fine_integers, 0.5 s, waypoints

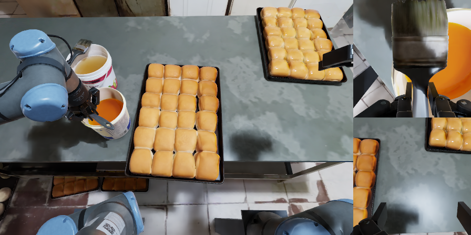R 374 -376 422, 49 -2 -87, -2 -100 1, 88. L 377 312 181, -1 0 -100, 84 -54 -1, 23. Camera 63 -1 753, 47 2 -88, 1 -100 -2
37355,-37567,42215,30265,-249,7902,8760,37737,31214,18055,-27511,-15040,52,2260

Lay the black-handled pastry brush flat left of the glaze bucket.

37356,-37568,42218,30264,-249,7903,8760,37824,31252,21067,-27515,-15042,-19,12
